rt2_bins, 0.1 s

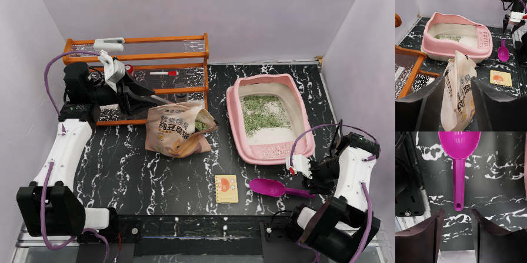R 125 -345 100, 3 40 -91, 100 -9 0, 39. L 314 149 324, 21 -98 -4, -98 -21 5, 39. Camera -166 10 934, 51 1 -86, 0 -100 -1

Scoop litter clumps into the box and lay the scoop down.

0 128 128 128 128 128 128 140 128 128 128 128 128 128 142
